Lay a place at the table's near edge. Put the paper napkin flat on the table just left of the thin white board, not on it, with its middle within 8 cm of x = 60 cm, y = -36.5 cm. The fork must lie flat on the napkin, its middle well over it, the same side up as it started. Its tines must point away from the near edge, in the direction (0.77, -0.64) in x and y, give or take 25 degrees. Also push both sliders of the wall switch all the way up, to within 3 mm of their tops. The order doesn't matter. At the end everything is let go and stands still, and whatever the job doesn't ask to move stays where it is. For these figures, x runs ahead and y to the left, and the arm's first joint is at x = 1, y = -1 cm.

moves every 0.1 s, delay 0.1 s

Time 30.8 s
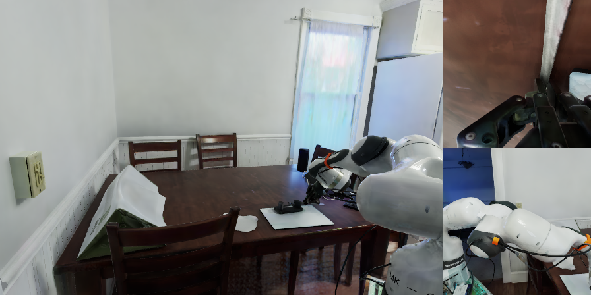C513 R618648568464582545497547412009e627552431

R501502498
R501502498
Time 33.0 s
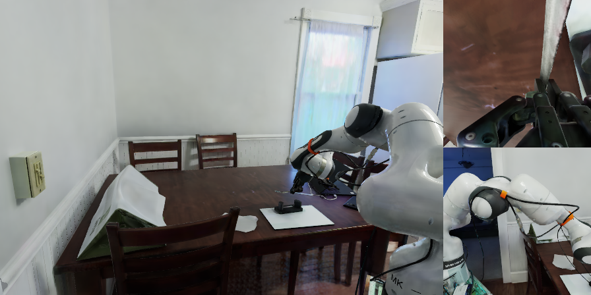C513 R593630561475586545477540411009e616523429

R429479441489535501490
R430478443489537502490
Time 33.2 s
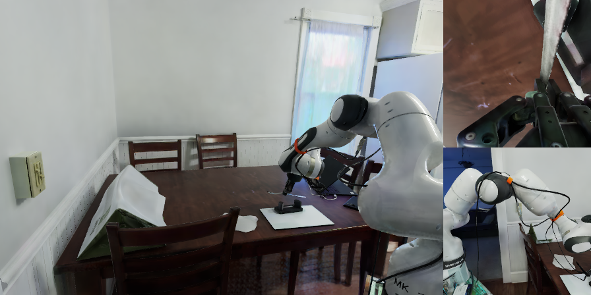C513 R582629553483589543463534414009e603515428

R430479445490539504490
R430482445489539506490
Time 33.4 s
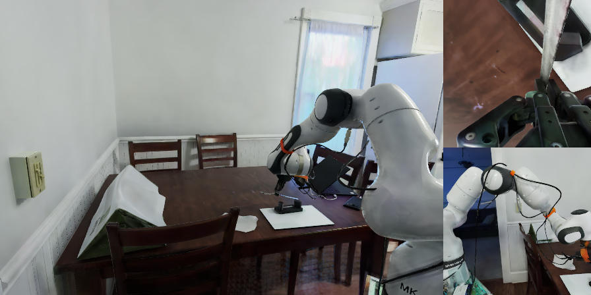C513 R571627547491591541448530420009e590509424

R430489444488539508490
R431494444488539509490
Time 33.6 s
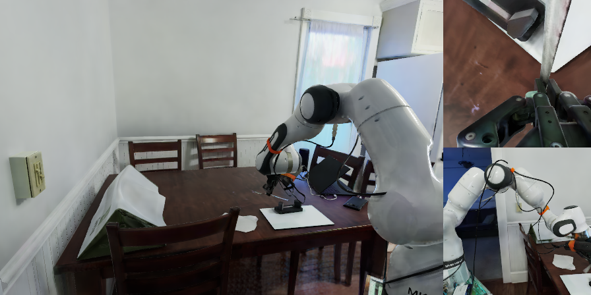C513 R559625541497593538432526431009e578506420

R432503446488537509490
R432511447489534510490
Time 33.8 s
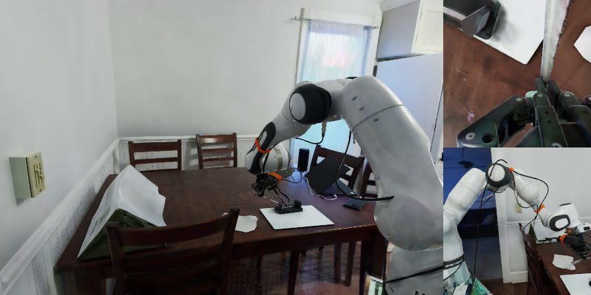C513 R548624534500594534419520445009e570505415

R439521452491528509490
R446530458492523508490
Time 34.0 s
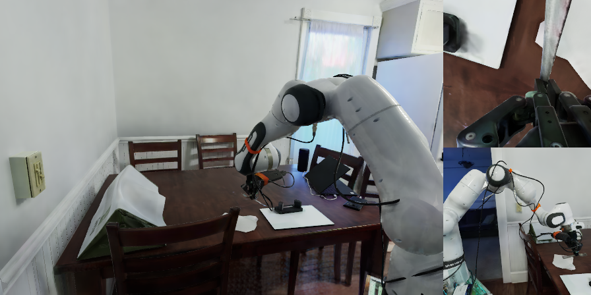C513 R537626528502596529410514458009e564505412

R460537466494515505490
R469541474495509504490
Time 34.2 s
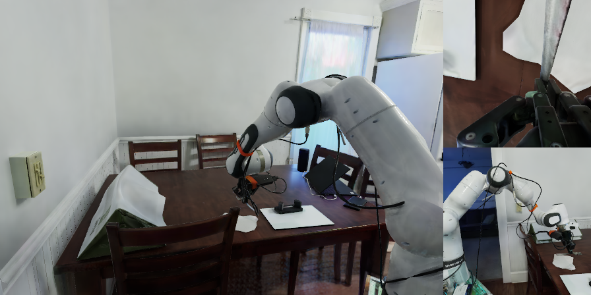C513 R529629522502596527406511468009e559506410

R479536482497505503490
R484529490498503503490
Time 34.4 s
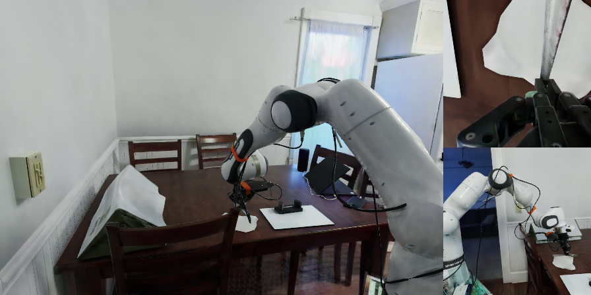C513 R525635518503597524404510472009e556508410

R489523496499501503490
R491519498499500503490
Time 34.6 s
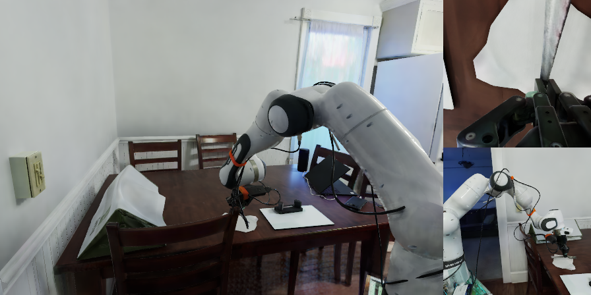C513 R524639516503597524404510473009e555510410

R491513498500500503490
R491509498500500504490
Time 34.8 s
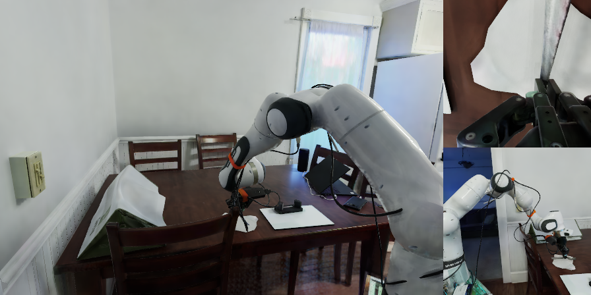C513 R524641516504597524404510474009e554512411

R491505497499500504490
R491504497499500504490
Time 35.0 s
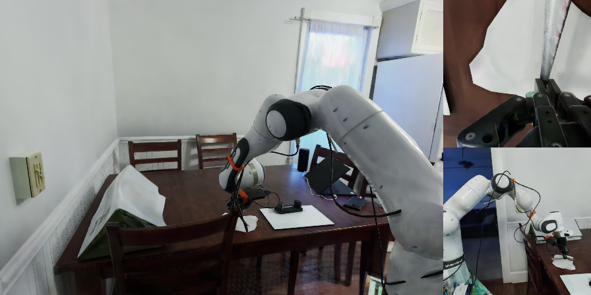C513 R524642517504597524404510474009e554513411

R491503496499500504518
R492504496499500504518
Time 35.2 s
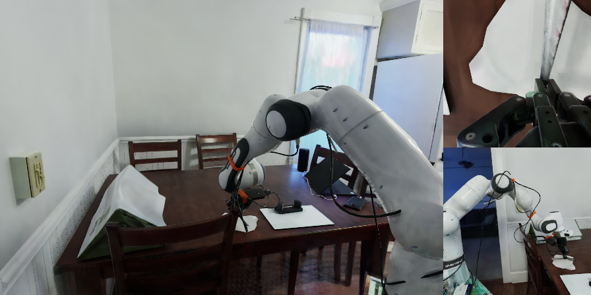C513 R524642517503597524404510474010e554513411

R493504496499500503518
R495503497499499502508
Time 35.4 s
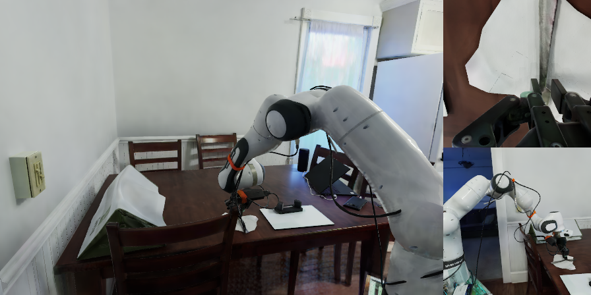C513 R522642516502597524404508475023e554513411

R498502498
R500501500
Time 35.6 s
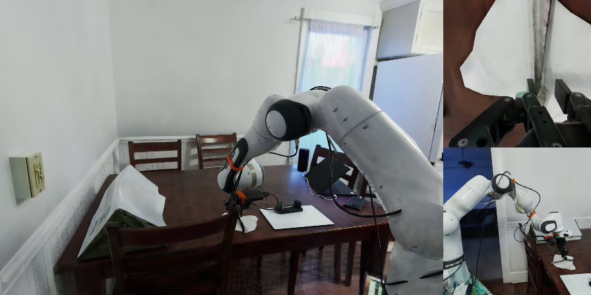C513 R521643516501597523404507475028e554513411

hold
hold
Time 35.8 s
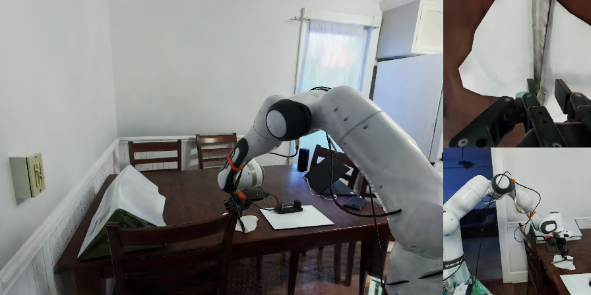C513 R522643516501597523404507474028e554513412

hold
hold
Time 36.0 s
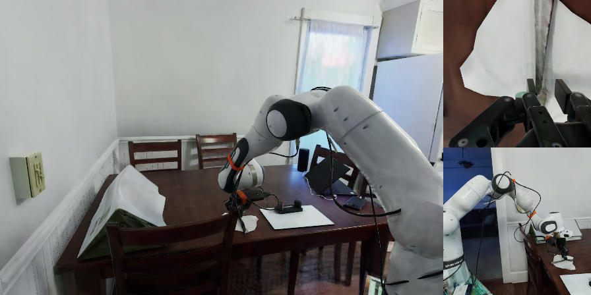C513 R522643516501597523404507474028e554513412

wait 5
R501487500
R501475499
R495452495499500503500
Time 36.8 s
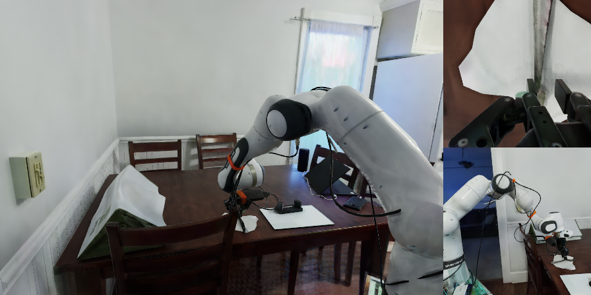C513 R521642516500597524404507474028e555513412

R491433488497500505500
R484420476494499509500
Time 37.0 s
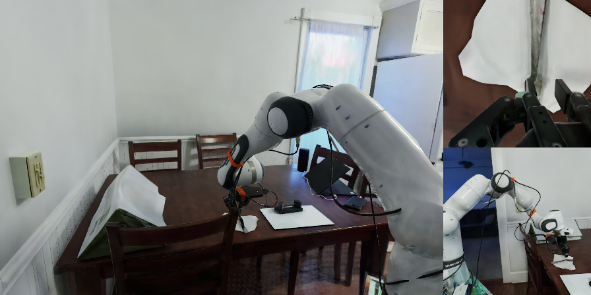C513 R519637518498597525404505474028e555510411

R479414465491499513500
R476414457489498516500
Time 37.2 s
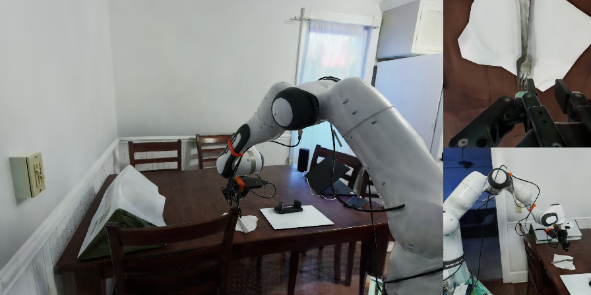C513 R516626518494597524404500473028e558505408

R476416454489498516500
R475419453489498517500
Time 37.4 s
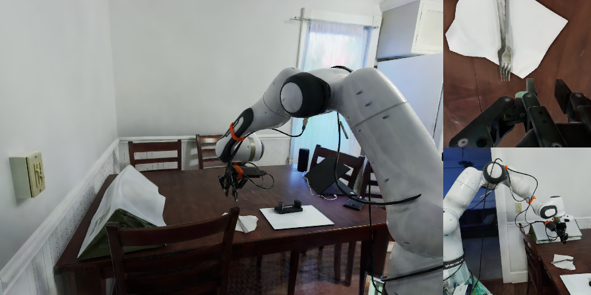C513 R510613514485597521404491473028e562498404

R473423452489497517500
R468429449489497518500
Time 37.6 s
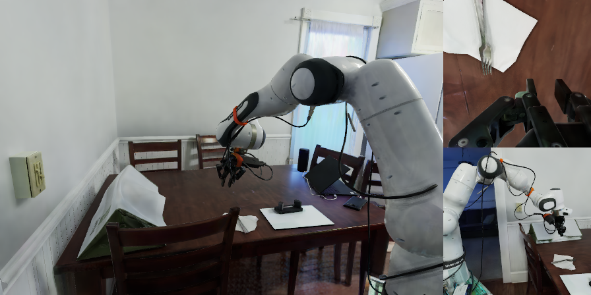C513 R505600510476596517406481473028e566492401

R464434447489497518500
R458443443489497519500
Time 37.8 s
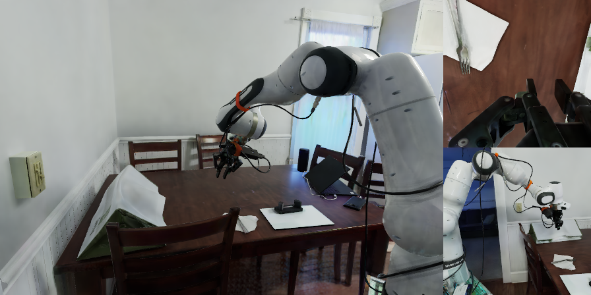C513 R499589505466593512409470472028e570487397

R453450440489497518500
R449461437489497518495
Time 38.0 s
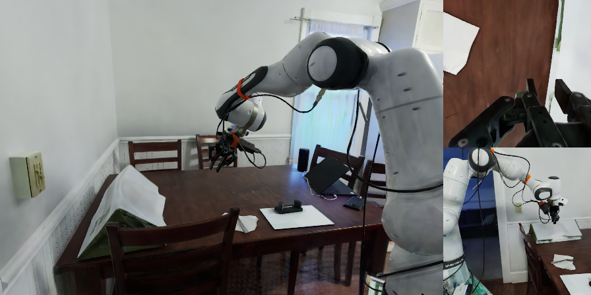C513 R491579498456589508413459473028e572484393

R446468436489497517495
R444477435490497516493
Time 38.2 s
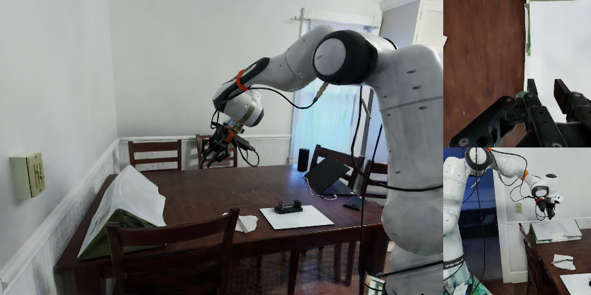C513 R481573491447584503418449474024e573482391

R443483435490497516500
R442490435491498515495
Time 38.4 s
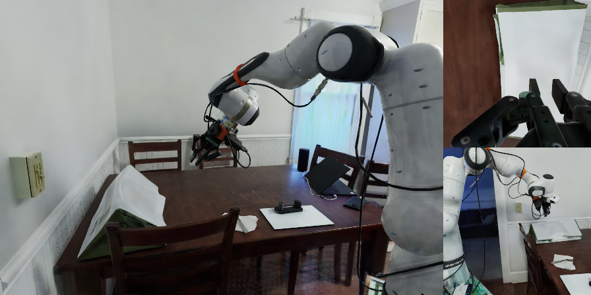C513 R471569482439579498424440475020e573481389

R441494437492498515500
R441498439493499514495
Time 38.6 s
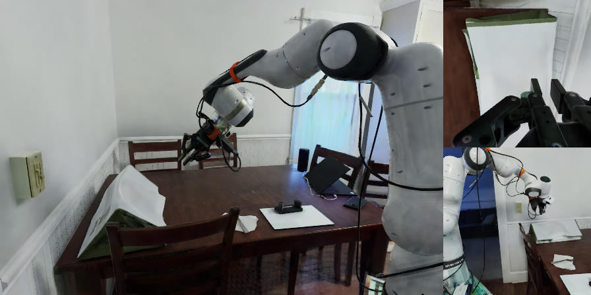C513 R461566473431572493430432477017e572481387

R440500440493499514500
R439501443493500514494
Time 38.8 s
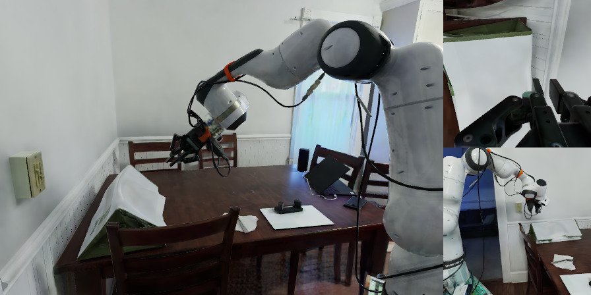C513 R451565464425566490437425479014e570481386

R437503445493500515500
R436504446493500515493
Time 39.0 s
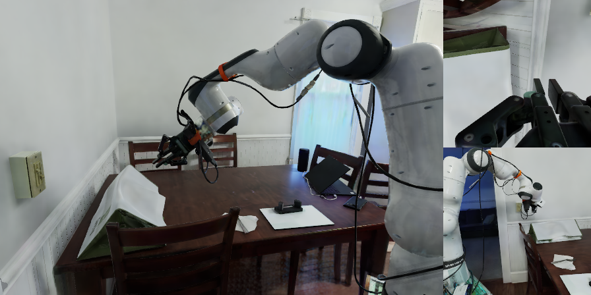C513 R438564452419557486446418483009e568482385

R434504448493499515500
R431502450494499515495
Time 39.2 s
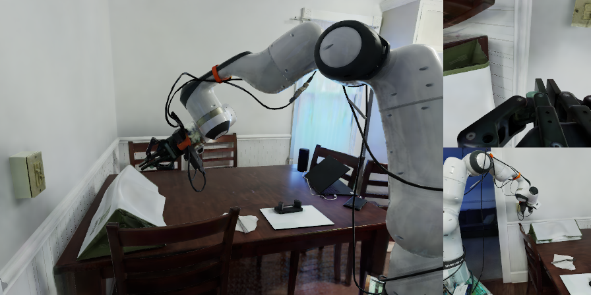C513 R432564446415551484451414485007e566483385

R429501452494499515500
R434501458494499514500
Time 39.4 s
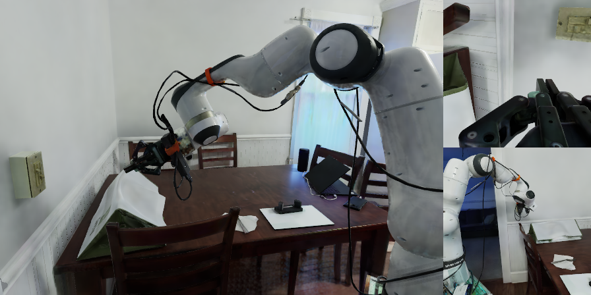C513 R422563437412543482459410488005e562485386

R439502462495500513500
R450502472496500510500
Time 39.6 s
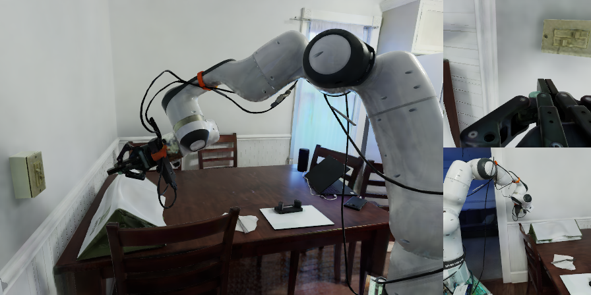C513 R413563429409535480466406491004e558487387

R459502479497500508500
R471502488498500505490
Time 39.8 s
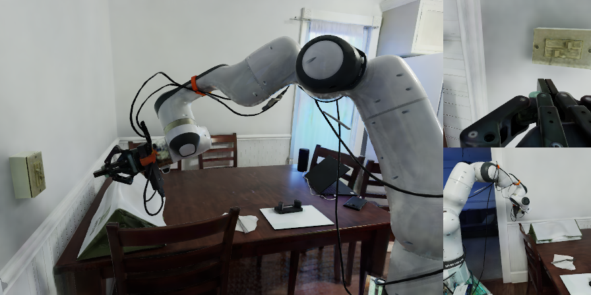C513 R406563424407529478471404493004e555490388

R480501494499501503496
R488501497
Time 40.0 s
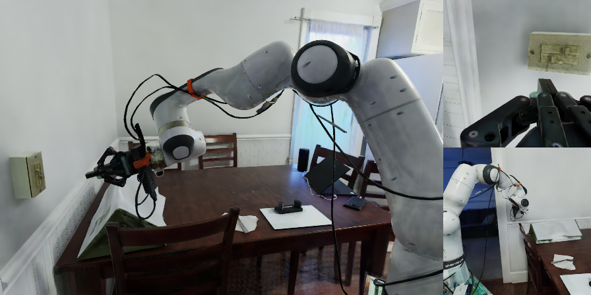C513 R402563422406526478474404494001e553492389

R492501498
R494502498
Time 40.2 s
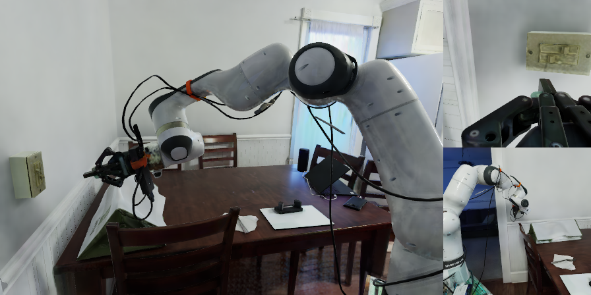C513 R401563422406525478475403494000e552493389

R495503497
R495503497
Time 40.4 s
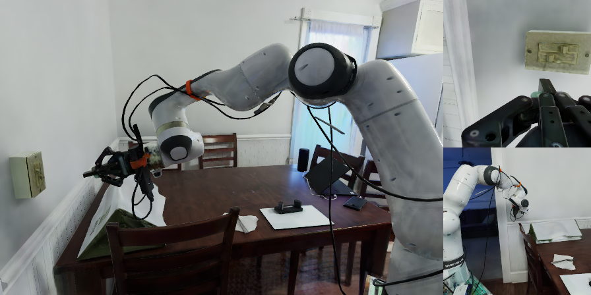C513 R401562423406525478476403494000e552493389

R496504496
R496503497
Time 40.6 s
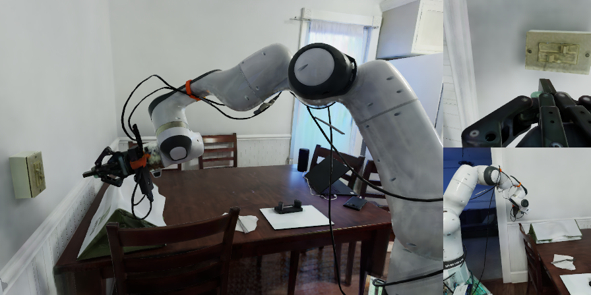C513 R400563423406525479476403494000e552493389

R497502498
hold
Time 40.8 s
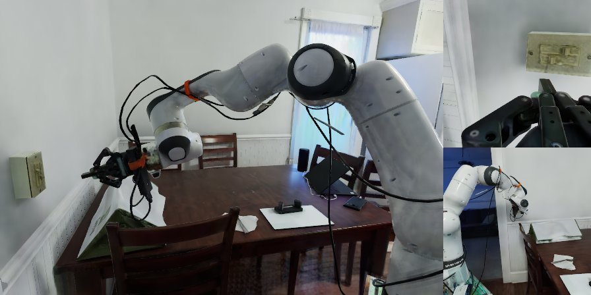C513 R400563422406526479475403494000e551494389

hold
hold
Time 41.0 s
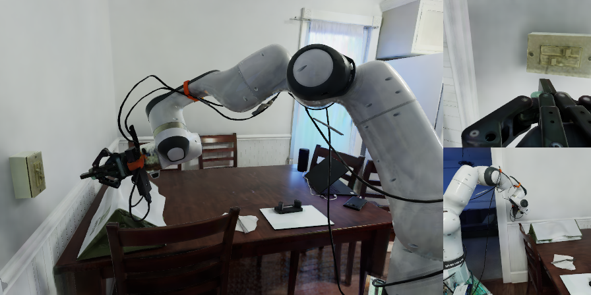C513 R399563421406526479475403494000e551494389

hold
hold
hold
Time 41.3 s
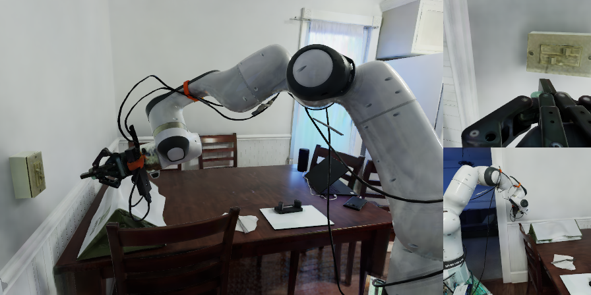C513 R399563422406526479475403494000e551494389

hold
hold
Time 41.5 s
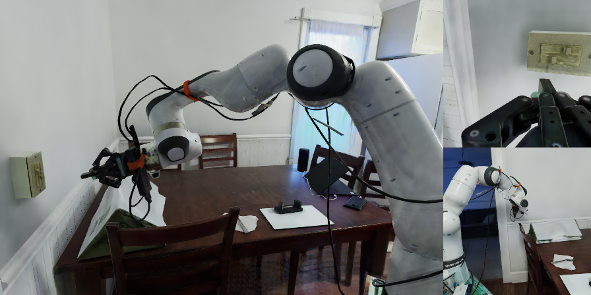C513 R399563422406526479475403494000e551494389

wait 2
R489502495
R477504490
R460508485
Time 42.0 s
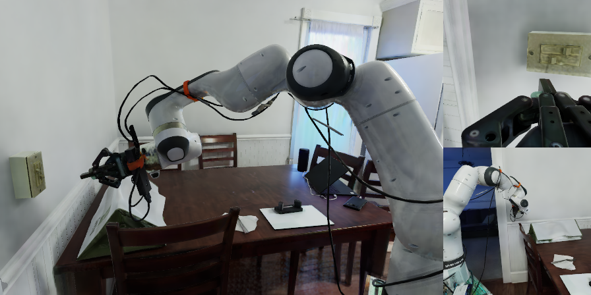C513 R398563421406526479475403494000e550495389

R448512483
R449513486
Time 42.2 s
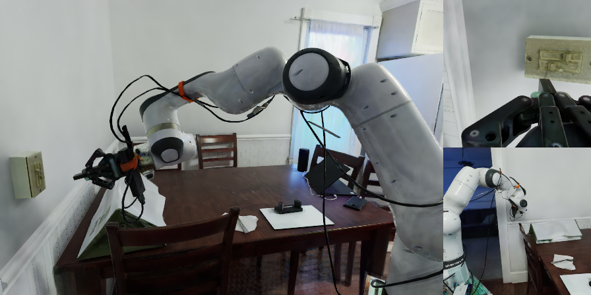C513 R392564417406525478475403494000e546498388

R454512491
R465509498
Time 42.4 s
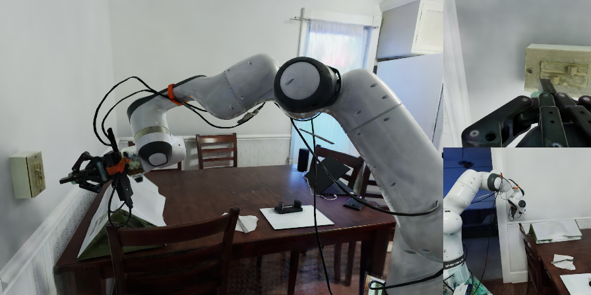C513 R387565414406526478475403494000e543501388

R473504503
R479501505
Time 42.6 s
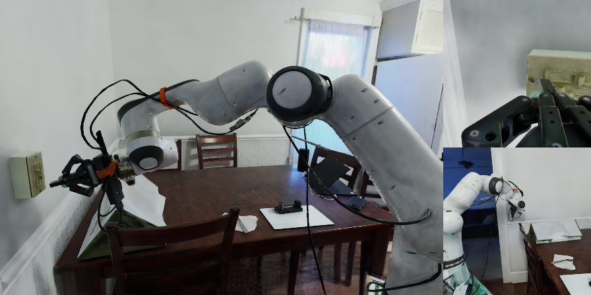C513 R382567413406526478475403495000e539505387

R482499505
R487499504
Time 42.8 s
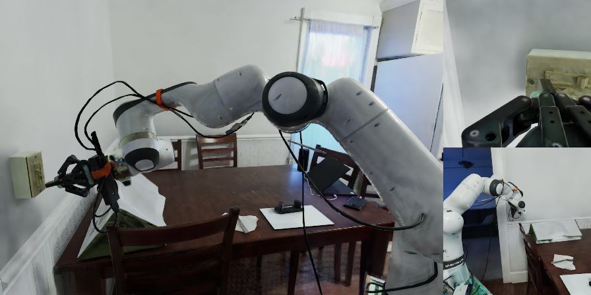C513 R379567413406525478475403495000e537508387

R491500504
R495501504
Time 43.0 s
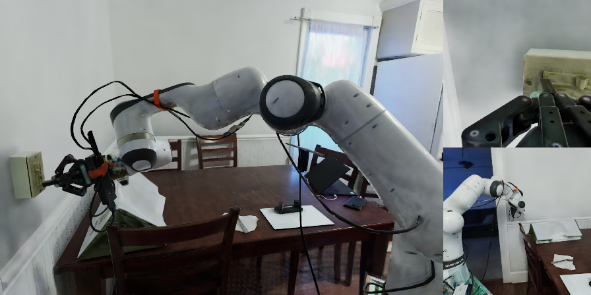C513 R377566413406525478475403495000e536509387

R497502504
R498502504
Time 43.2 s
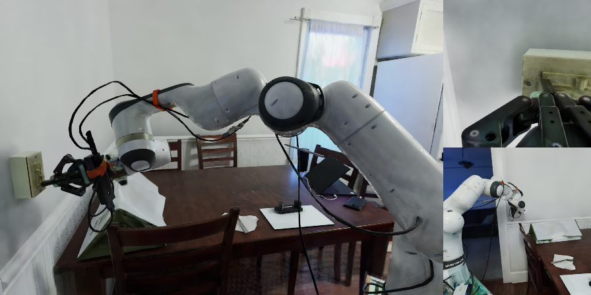C513 R377566413406525478476403495000e536510387

R498502504
R499502503
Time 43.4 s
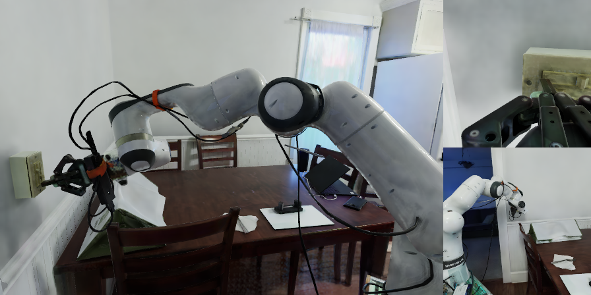C513 R377566413406525479475403495000e536510387

R499501501
hold
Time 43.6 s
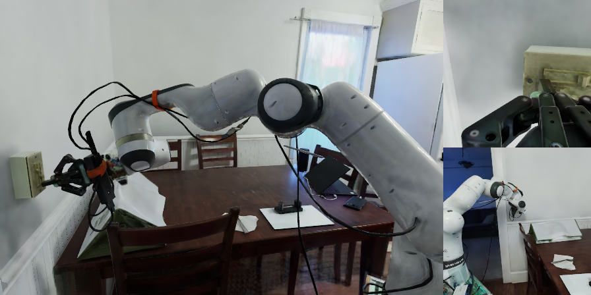C513 R377567414406526479475403494000e535511387

hold
hold
